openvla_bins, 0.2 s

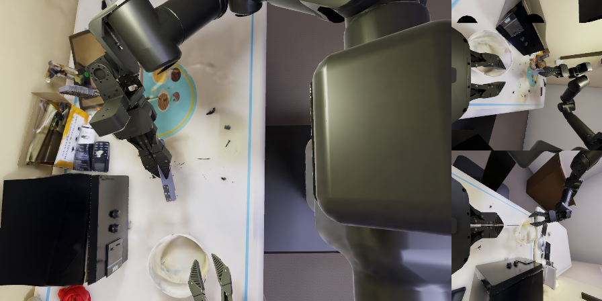R -144 50 619, 31 79 54, -95 27 14, 2. L -47 268 632, -29 -74 60, 94 -33 6, 37. Camera 788, 0 -17 -98

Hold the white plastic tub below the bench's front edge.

128 128 128 128 128 128 0 128 128 128 128 128 128 90
